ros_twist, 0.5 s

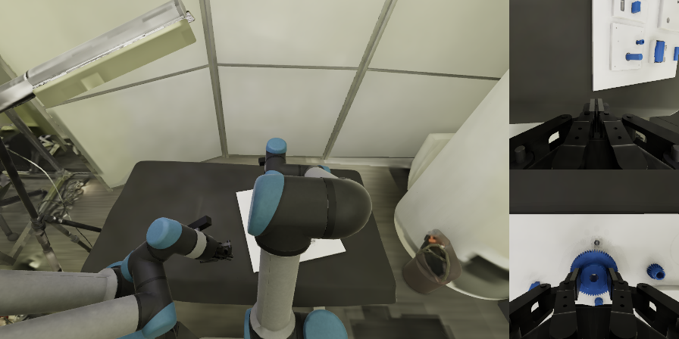R 561 -152 64, 0 0 -100, 22 -98 0, 31. L 232 18 153, 12 -52 -85, 19 -83 53, 1. Camera -89 -55 959, 66 -2 -75, -1 -100 2

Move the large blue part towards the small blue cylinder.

right_twist: {linear: {x: 0.001, y: -0.001, z: 0.001}, angular: {x: 0.00, y: 0.00, z: 0.00}}
right_gripper: {position: 0.000}
left_twist: {linear: {x: 0.000, y: 0.000, z: 0.000}, angular: {x: 0.00, y: 0.00, z: 0.00}}
left_gripper: {position: 0.000}
